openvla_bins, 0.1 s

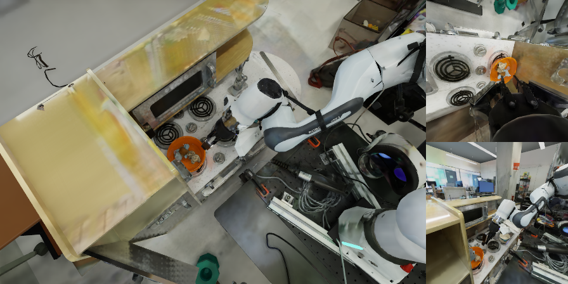R -21 10 853, -49 45 74, -56 49 -67, 30. Camera 973, 0 -33 -95

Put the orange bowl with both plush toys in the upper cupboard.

127 126 134 130 132 129 87
